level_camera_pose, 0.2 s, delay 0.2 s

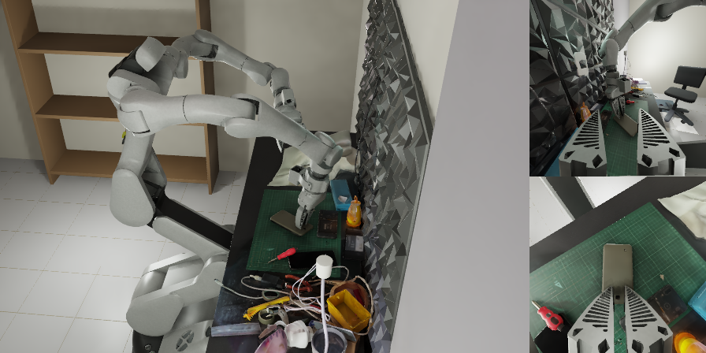R 129 1214 1491, -17 97 15, 66 0 76, 23. L 106 1026 1685, 14 35 -93, -99 0 -16, 85. Camera 1244, 0 56 83, 100 0 0
R532804623483597515566500576023 L526756671514535407401500484085

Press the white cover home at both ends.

R533805622483597515565500576024 L527756671514535407401500484086
